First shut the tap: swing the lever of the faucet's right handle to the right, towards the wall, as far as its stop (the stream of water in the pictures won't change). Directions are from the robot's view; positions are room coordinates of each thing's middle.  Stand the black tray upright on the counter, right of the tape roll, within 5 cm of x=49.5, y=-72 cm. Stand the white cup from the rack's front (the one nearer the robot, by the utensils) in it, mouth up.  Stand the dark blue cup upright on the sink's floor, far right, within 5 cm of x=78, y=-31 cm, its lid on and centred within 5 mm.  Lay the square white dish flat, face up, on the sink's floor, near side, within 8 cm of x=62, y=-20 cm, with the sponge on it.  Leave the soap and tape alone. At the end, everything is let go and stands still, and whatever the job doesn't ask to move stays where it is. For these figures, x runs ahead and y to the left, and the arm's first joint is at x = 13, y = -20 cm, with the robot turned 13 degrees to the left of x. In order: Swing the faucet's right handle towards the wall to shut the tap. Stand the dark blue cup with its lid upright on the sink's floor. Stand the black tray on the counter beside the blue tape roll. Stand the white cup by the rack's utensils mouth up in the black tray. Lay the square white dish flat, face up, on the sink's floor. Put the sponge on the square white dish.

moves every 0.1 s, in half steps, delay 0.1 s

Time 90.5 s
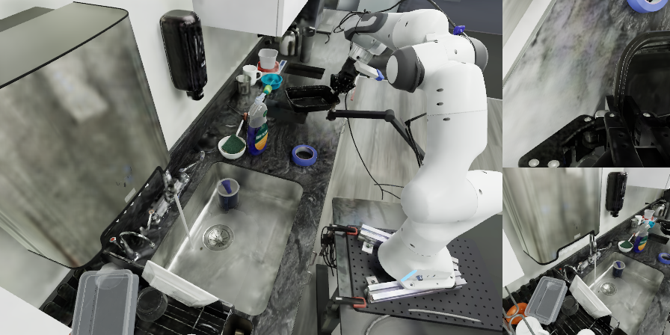C546 R592679524459589481413456477013e616585420

R544550477499498491490
R546558475499498491490
R539546477499498491490
R535552477499498493490
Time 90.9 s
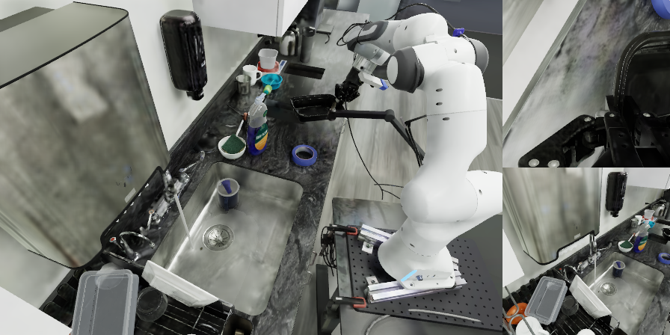C546 R599689521461590481412457477013e617586421

R529552481499498493490
R526550483499498493490
R520538487498498495490
R515530489
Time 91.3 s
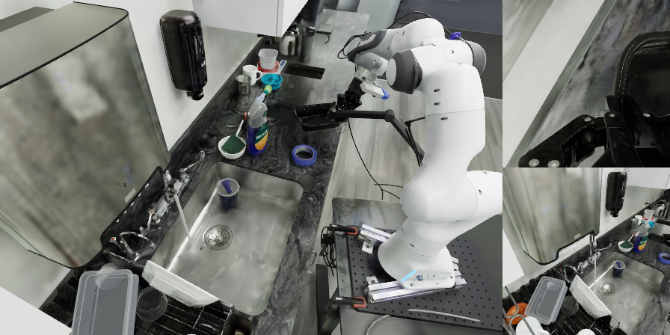C546 R603699519463591481412459478013e617588422

R509520493
R506516496
R501510496
R500504496
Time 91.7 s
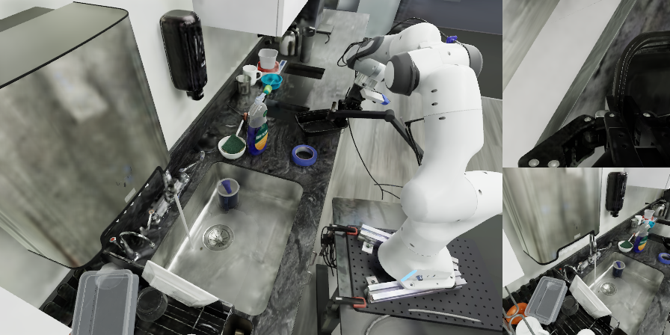C546 R605705519464591480411460477013e617590424

R497502497
R497500497
R496500499
R494502498
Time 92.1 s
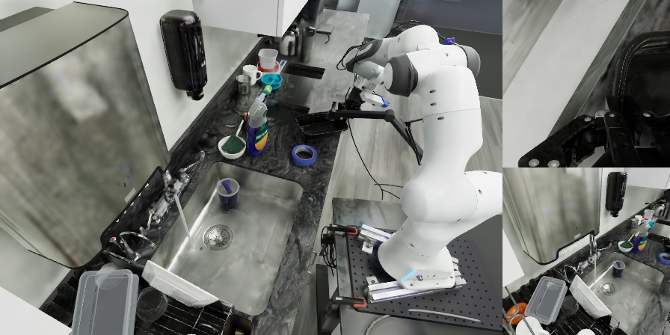C546 R605707519464591480411460477013e617591425

R494502498
R494502498
R494502498
R494502498
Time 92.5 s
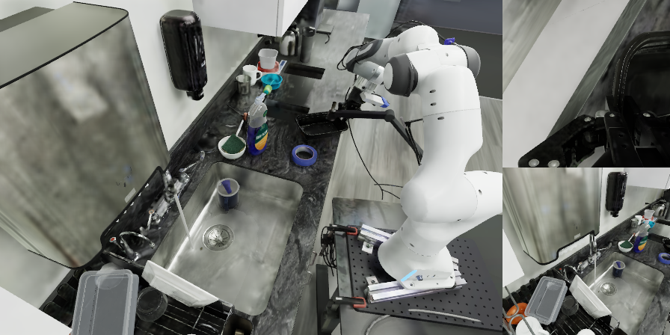C546 R605707519464591480412460477013e617591425

R494502498
R494500498499500497532
R494500498499500497532
R494500498499500497531
R496494500501500498522
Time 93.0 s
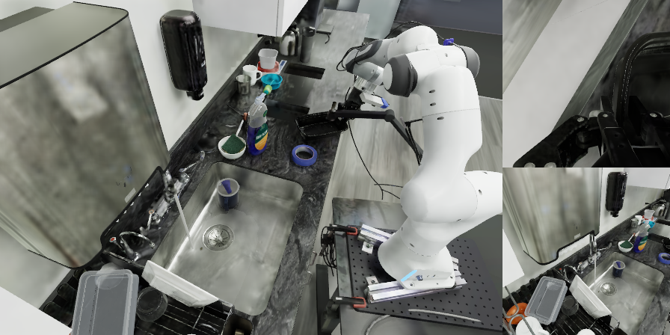C546 R605709518464591480411460477032e617592425

R499488502500500500513
R502486501
R504486501
R504486501
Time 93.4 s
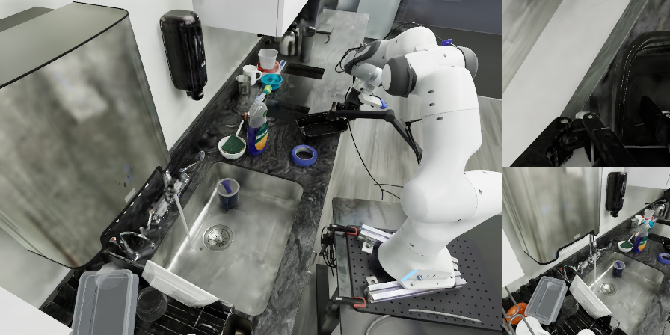C546 R604709518464591480411460476046e617592425

R502486501
R501490498
R498494495
R498498495
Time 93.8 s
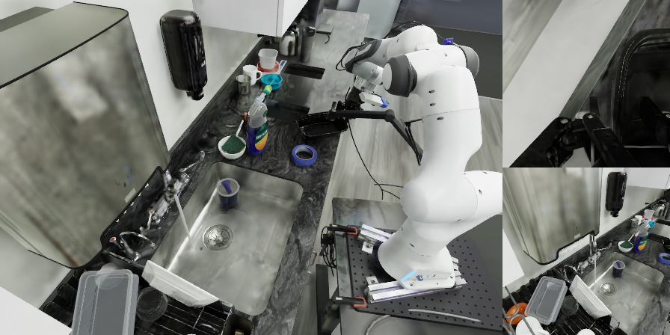C546 R605707519464591481411460476046e617591425

R500500496
hold
hold
hold
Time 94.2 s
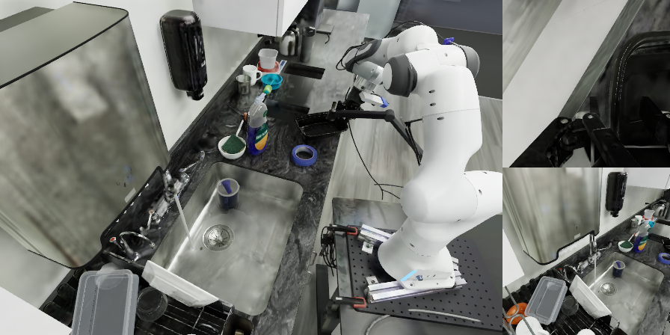C546 R605707518464591480411460477046e617591424

hold
R507462503501496496500
R513422505502490494500
R510376497502478490500
R504344491502468484500
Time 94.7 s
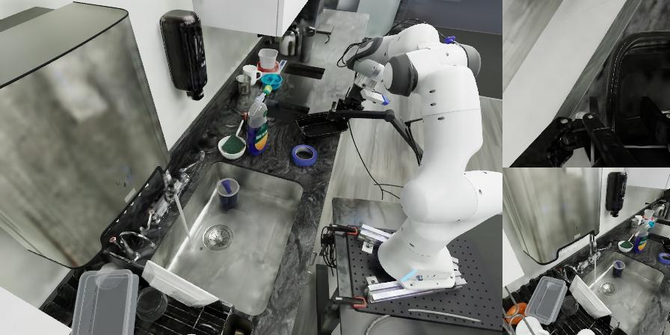C546 R605700519466591479412461474046e616588423

R491332479504460480500
R481332471505454476500
R474340462505448476500
R471348458505444476500
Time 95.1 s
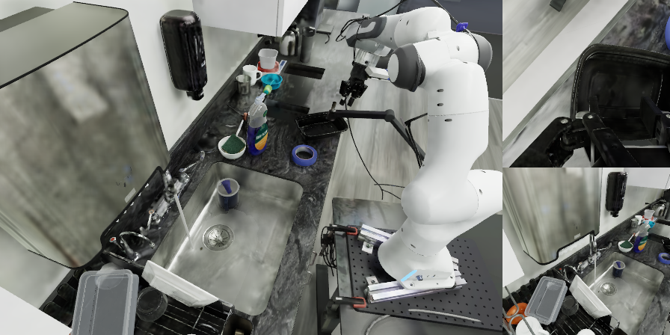C546 R603674515479594474416470456046e614580416

R471354454505440476500
R471358454504438478500
R470360451504436478500
R469360449504436480500
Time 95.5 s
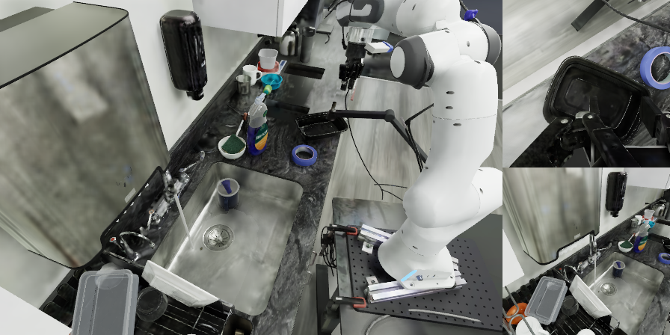C546 R596651508498596472428479433046e610572408

R468362446503436482500
R465364441500434483500
R461368435499434487500
R457370429497434490500
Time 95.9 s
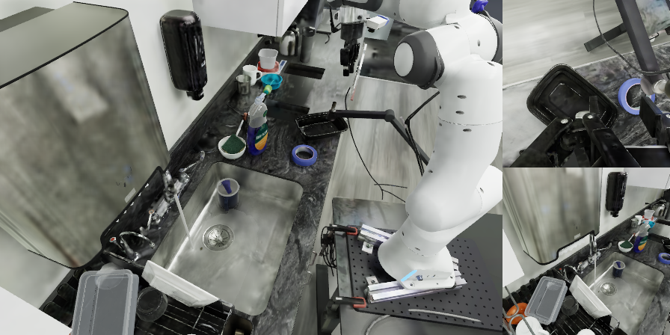C546 R591630498514596474450485415046e607567400

R451378422494432493500
R449384417493432495500
R441396412490432498508
R434408407487434501508
